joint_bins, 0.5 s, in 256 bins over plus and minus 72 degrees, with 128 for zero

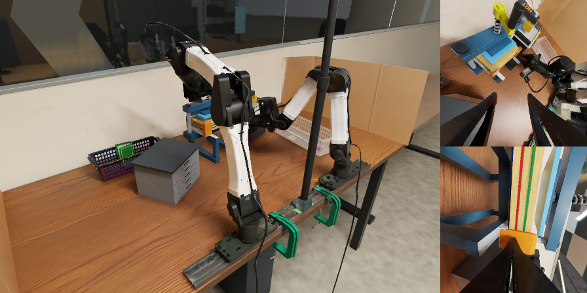R joints 21 101 41 49 5 -89, 457 -100 154, 94 25 -24, 23 6 97, 0. L joints -8 104 121 -78 38 22, 392 100 321, 27 -65 -71, -66 -66 36, 50. Camera -414 679 646, 69 -55 -47, -62 -78 -1

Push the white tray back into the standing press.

127 130 132 127 128 128 0 128 128 128 128 128 128 139
